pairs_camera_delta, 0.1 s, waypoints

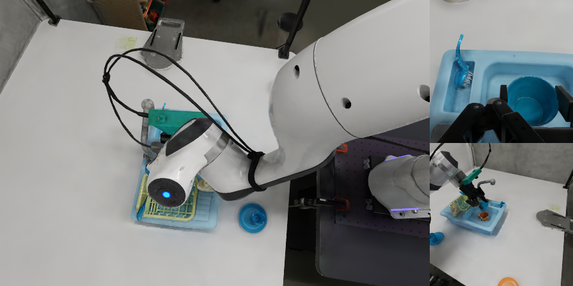R -79 -43 702, 2 -39 92, 100 6 1, 57. Camera 829, 0 -32 -95

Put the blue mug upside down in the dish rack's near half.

position x=+1 y=+1 z=-1 rotation rx=-1.0 ry=+0.7 rz=+0.4 grip=-40
